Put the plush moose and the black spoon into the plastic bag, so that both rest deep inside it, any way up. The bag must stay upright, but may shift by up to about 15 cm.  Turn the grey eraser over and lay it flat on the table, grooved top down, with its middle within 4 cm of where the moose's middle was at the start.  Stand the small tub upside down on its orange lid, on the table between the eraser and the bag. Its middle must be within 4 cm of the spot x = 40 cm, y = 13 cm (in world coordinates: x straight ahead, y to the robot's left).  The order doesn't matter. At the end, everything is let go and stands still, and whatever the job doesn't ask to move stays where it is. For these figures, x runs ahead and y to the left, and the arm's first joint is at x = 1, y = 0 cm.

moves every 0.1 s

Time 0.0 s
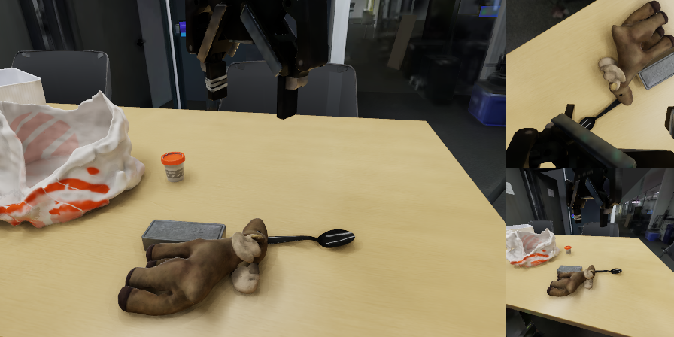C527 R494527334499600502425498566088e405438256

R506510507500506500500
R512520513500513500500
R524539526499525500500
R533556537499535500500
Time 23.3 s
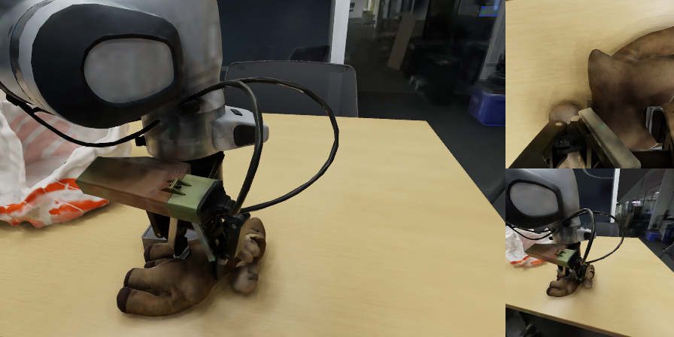C527 R477581339500600500408500540049e417438274

R500500499500500501460
R500500499500500501460
R500500499500500500460
R499500499500500500460
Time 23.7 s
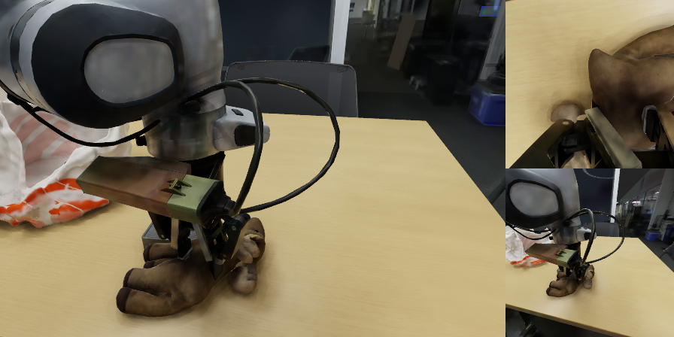C527 R477581339500600500409500541044e417438274

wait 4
R499489499
R499478499
R498457500
R497438502
R483433515500505500490
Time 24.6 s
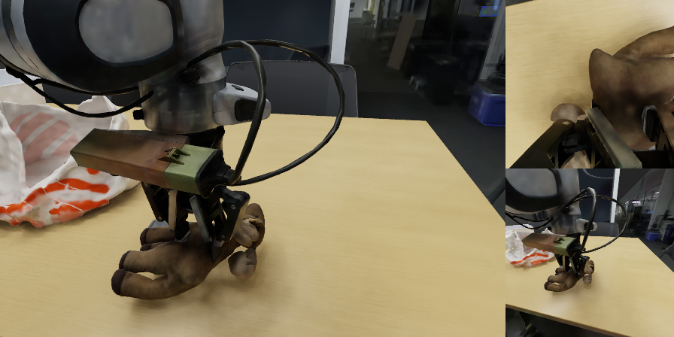C527 R477571339499600500409499541044e413437269

R468436526500510499490
R450447540500515499490
R438457548499519499490
R434463552499521500490
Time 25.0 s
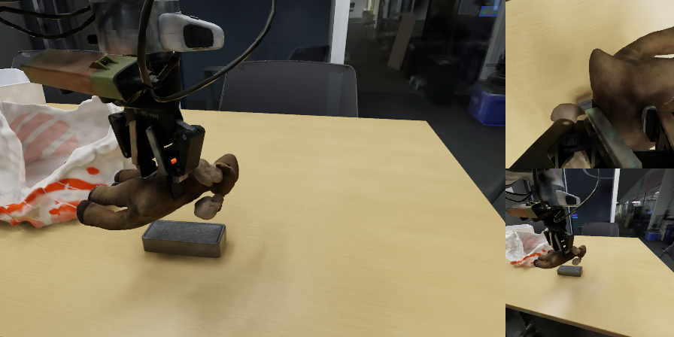C527 R462556351499600501415499553044e404437261

R435466553499522500490
R438466553499522500490
R439466554499523500490
R439466555499523500490
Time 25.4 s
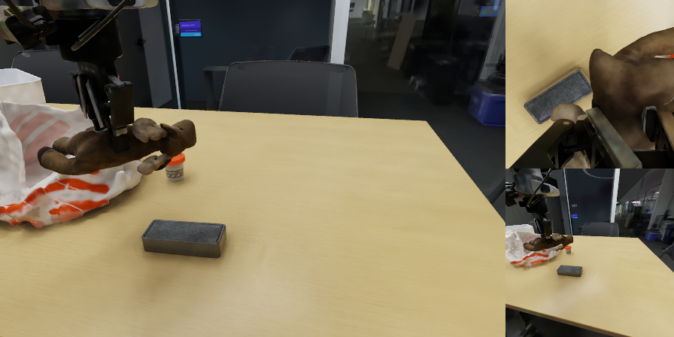C527 R441546367500600502429499570044e400437262

R439467556498523501490
R439469558498523501490
R439470561498523502490
R439473563497523502490
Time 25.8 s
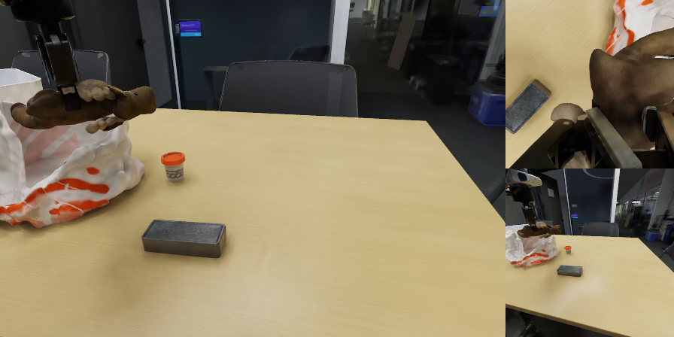C527 R423536381501600502443499582044e400437265

R439476564497523502490
R439483565497523502490
R441489567497523500490
R447498563496522500490
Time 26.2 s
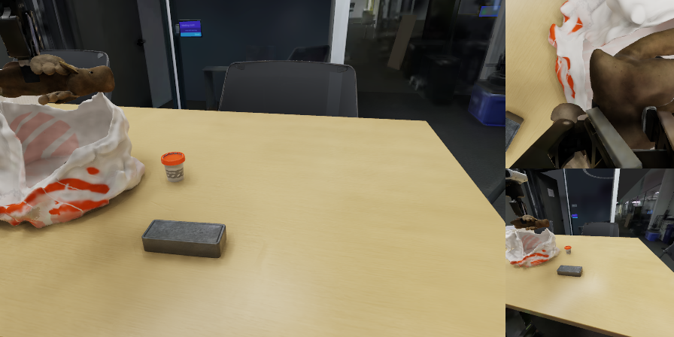C527 R399528399499600503466497594044e404438278

R452505559497520500490
R472507543497514500490
R489507529497509500490
R502504517497505499490
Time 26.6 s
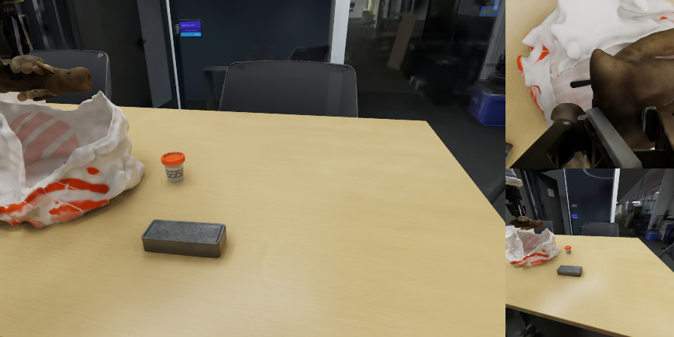C527 R388530409498600501477498597043e408441291

R507500510498503499490
R507498506
R506498505
R505499504
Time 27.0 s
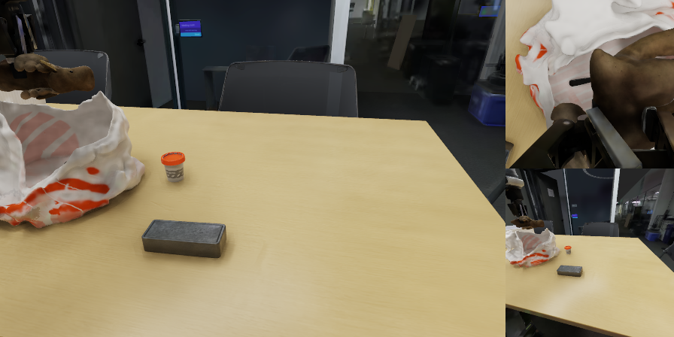C527 R389529411499600500480500598043e409442293

R503501503
R502502502
hold
hold
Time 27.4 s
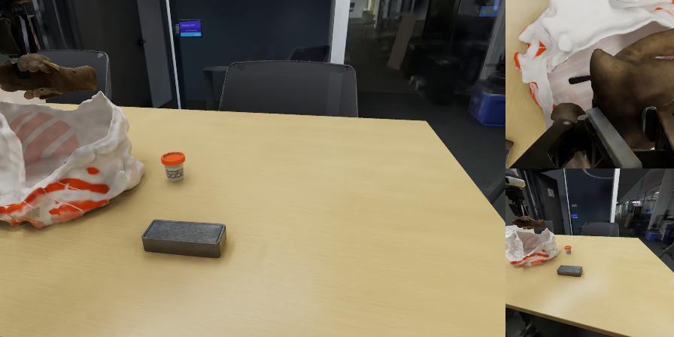C527 R389530412499600500480500598043e410443294

hold
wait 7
R500509499
R499518498
R499538498
